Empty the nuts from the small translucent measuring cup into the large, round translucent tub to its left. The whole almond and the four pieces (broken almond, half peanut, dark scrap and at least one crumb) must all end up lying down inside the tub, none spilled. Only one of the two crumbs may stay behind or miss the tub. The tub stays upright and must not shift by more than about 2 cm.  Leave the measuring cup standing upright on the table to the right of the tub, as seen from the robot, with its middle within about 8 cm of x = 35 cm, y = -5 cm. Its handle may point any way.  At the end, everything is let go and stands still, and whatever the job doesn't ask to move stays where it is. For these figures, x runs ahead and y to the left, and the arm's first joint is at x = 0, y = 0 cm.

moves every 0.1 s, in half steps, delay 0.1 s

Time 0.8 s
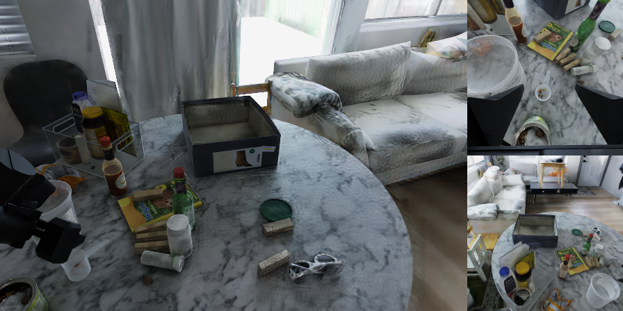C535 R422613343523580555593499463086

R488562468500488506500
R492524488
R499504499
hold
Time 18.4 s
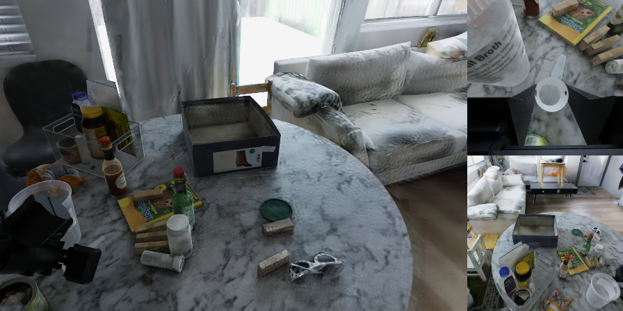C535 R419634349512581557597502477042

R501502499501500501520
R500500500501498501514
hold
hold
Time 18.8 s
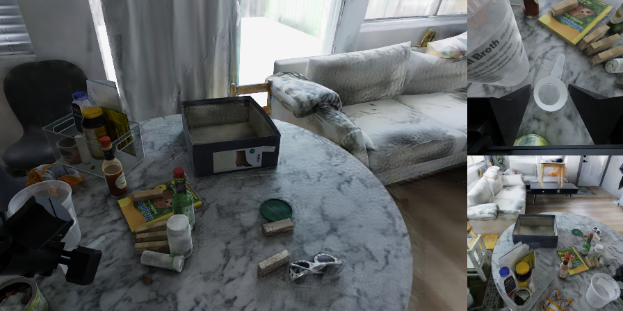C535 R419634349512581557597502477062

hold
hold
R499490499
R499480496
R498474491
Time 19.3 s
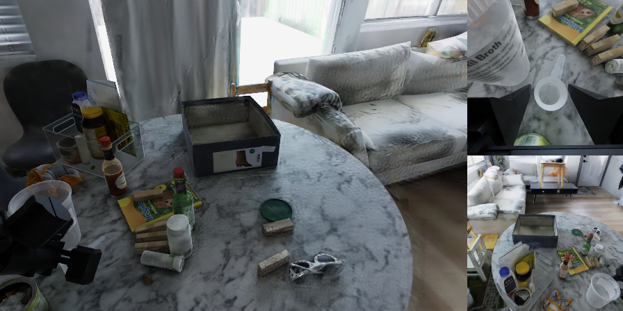C535 R419633349511581557597503477062

R498472491
R498474489
R498472489
R498472489
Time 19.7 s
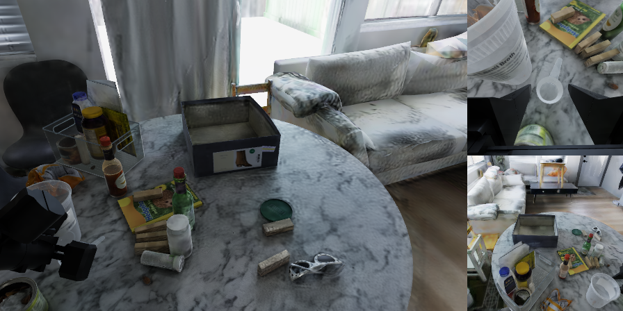C535 R418628347511581557597503477062

R498472489
R498474489
R498474489
R498484491
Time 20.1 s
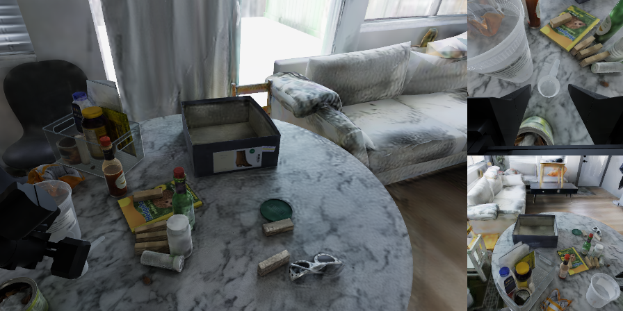C535 R418623344511581557597503477062

R500494497
hold
hold
hold
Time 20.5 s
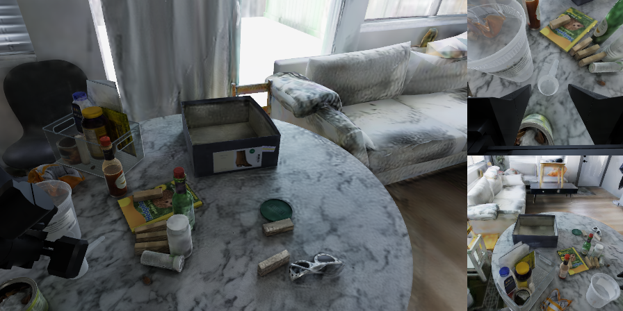C535 R418621344511581557597503477062

hold
hold
hold
hold
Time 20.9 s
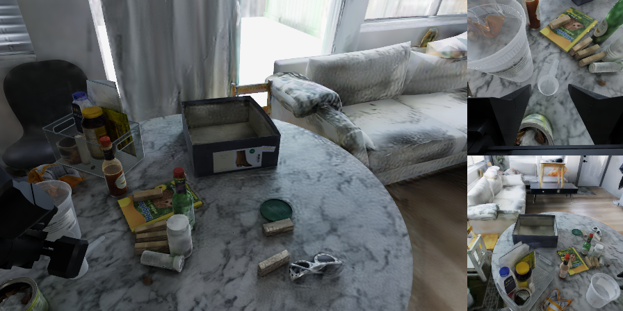C535 R418621344511581557597503477062

hold
hold
hold
hold
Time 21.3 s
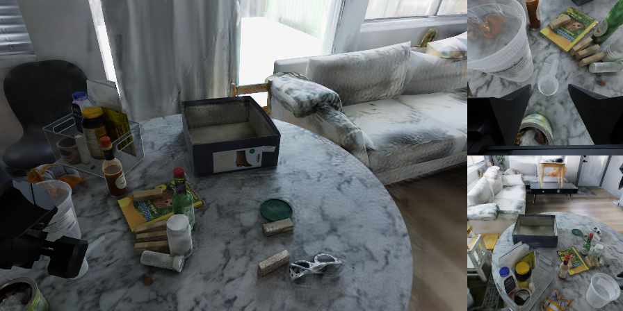C535 R418621344511581557597503477062

hold
hold
hold
hold
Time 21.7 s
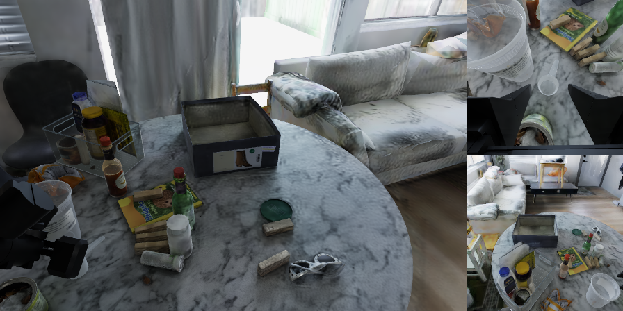C535 R418621344511581557597503477062

done
